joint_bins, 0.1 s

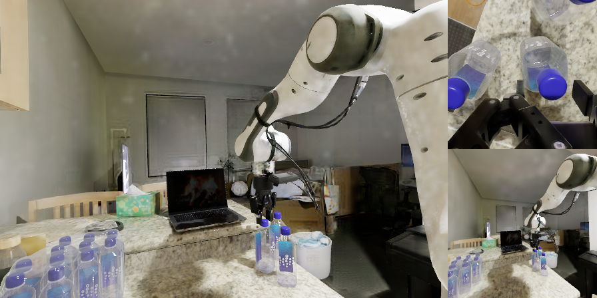R joints -5 11 -22 -118 7 128 -31, 520 -255 178, 0 1 -100, -2 100 1, 57. Camera 41 409 439, 71 -70 1, -70 -71 -3

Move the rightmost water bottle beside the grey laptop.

129 122 127 129 124 122 130 183
